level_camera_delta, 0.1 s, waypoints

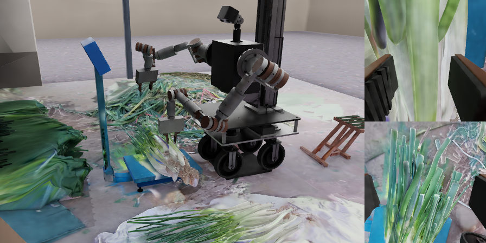R -253 540 2138, -17 95 25, 83 0 56, 72. L -65 755 1743, -1 100 6, 95 -1 31, 39. Camera 1024, 0 34 94, 100 0 0

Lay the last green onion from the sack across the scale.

R501499501500500500499 L500480500500500500499
